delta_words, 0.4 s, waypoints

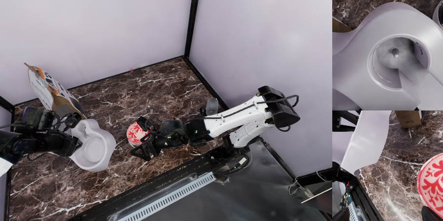R -99 603 230, -89 45 -1, 28 56 78, 89. L -346 587 236, 13 92 38, 93 2 -36, 45. Camera 779, 1 83 55, 100 -1 0

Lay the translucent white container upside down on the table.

R left 30 up 20 near 37 tipnear 19 cw 16 tipleft 23 open 1 L right 6 up 16 away 15 tipaway 3 ccw 3 tipright 2 close 45
